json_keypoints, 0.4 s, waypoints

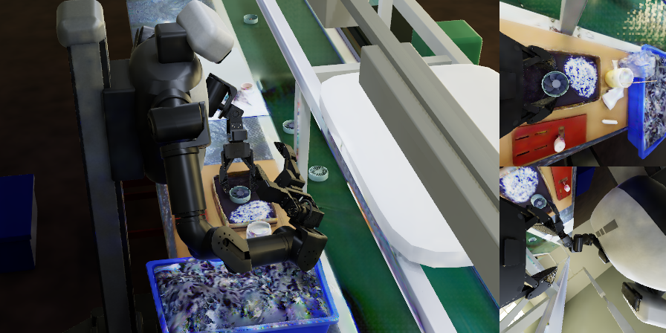R 260 -57 292, -22 96 17, 58 -1 82, 80. L 216 120 32, -2 -50 -86, -100 4 0, 63. Camera -136 -1942 1543, 15 82 -56, 98 -18 0
{"right": {"points": [287.1, -171.9, 271.8, 231.5, -56.3, 251.0, 289.4, -57.0, 332.5]}, "left": {"points": [218.0, 180.7, 135.9, 174.1, 122.1, 32.1, 257.1, 118.8, 32.1]}}

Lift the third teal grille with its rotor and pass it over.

{"right": {"points": [287.2, -171.9, 271.6, 231.5, -56.2, 250.8, 289.7, -57.0, 332.5]}, "left": {"points": [218.6, 180.7, 141.5, 179.5, 122.3, 37.5, 253.2, 119.3, 37.6]}}
